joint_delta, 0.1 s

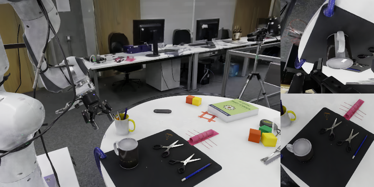R joints 43 -2 2 -152 -44 128 142, 328 170 154, 26 -53 -81, 89 45 -1, 87. Camera 123 -586 615, 42 82 -37, 88 -47 -3

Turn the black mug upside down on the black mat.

R500504500504499502502499
